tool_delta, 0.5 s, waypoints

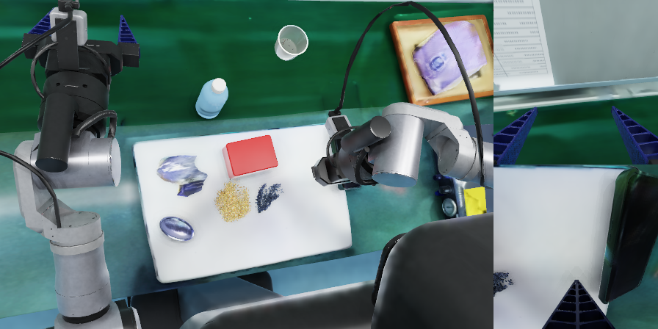R 398 828 123, 0 100 0, 98 0 18, 0. L -91 674 354, 0 30 95, 100 -3 1, 103. Camera 850, 25 95 17, 97 -26 0

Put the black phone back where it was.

R511517456504500501541
